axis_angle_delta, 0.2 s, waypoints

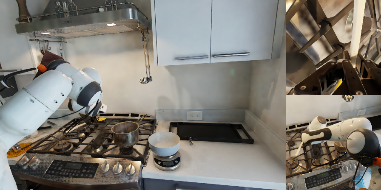R 613 466 113, 13 59 -80, 7 80 60, 16. Camera -12 -566 587, 75 61 -25, 61 -79 -8

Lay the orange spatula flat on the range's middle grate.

position: 2.8 -2.5 0.2; rotation: 0.71 -0.06 0.70 2.9; gripper: 0.0
